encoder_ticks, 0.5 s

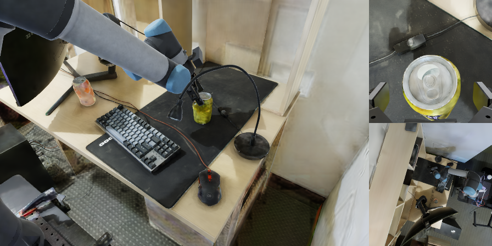R joints -189 -57 100 -154 -111 42, 694 -70 118, 28 -41 -87, -82 -57 1, 85. Camera 67 -464 627, 60 46 -65, 59 -81 -2
-107,1397,3185,292,782,2522,85

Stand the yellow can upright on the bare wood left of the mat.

-115,1415,3183,268,790,2509,61
